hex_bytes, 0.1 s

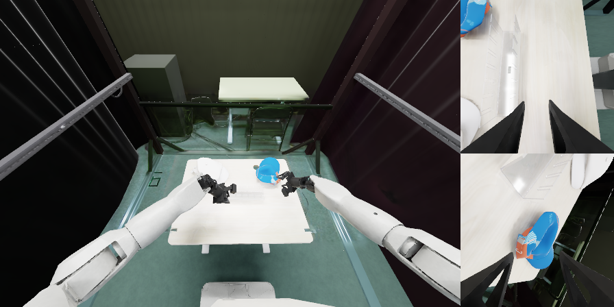R 323 800 496, -52 70 50, -50 -72 48, 71. L -10 773 362, 54 84 -1, -2 0 -100, 36. Base. Camera 912, 0 74 68, 100 0 0

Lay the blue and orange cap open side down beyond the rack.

done
